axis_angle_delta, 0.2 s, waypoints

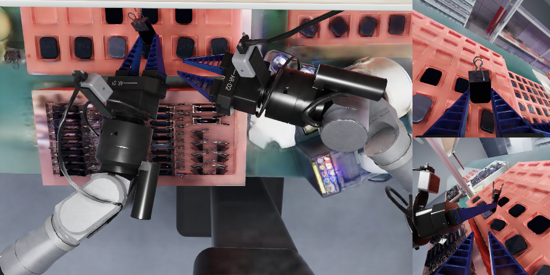R 364 132 210, 25 94 -23, 81 -33 -48, 25. L 413 200 197, 95 -15 -28, 2 -85 52, 34. Camera 368 92 788, -22 0 -97, 1 -100 0

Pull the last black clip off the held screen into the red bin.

right position: 3.4 0.7 0.9; rotation: 0.57 0.52 -0.64 9.1; gripper: 2.6
left position: 0.0 0.0 0.0; rotation: -0.74 -0.43 0.52 0.1; gripper: 2.0
